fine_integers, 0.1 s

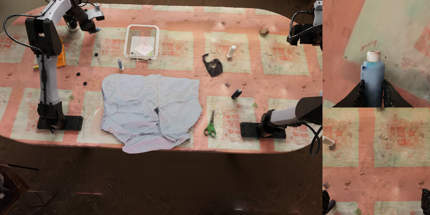R 275 -514 306, 47 -1 -88, -1 -100 1, 94. L 510 380 41, 13 -25 -96, -90 -43 -1, 21. Camera -266 -6 962, 35 1 -94, 4 -100 0
27535,-51353,30571,30386,-123,7592,9400,51014,37968,4103,25120,-15912,3675,2052

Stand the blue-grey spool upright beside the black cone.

27524,-51348,30574,30387,-118,7590,9400,48972,37971,5367,22239,-18663,3432,1662
